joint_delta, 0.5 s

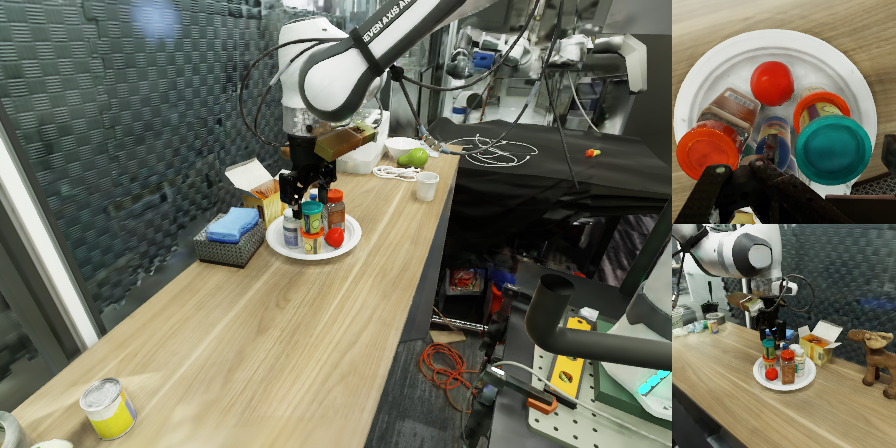R joints -6 22 11 -110 -6 131 15, 622 45 105, 0 0 -100, 12 99 -1, 72. Camera 246 588 470, 43 -74 -52, -86 -50 0

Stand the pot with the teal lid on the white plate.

R496473505507510465492501
